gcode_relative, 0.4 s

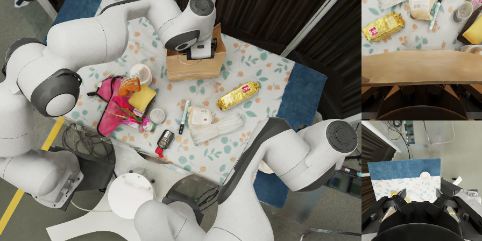R 356 -472 295, 0 0 -100, -100 3 0, 85. L 601 -71 144, 0 0 -100, -47 88 0, 72. Camera 149 -208 1248, 17 8 -98, 40 -92 -1

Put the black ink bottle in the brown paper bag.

T2 G91 G1 X0.3 Y-0.2 Z42.7 A-0.1 B-0.1 C0.0 S72.2
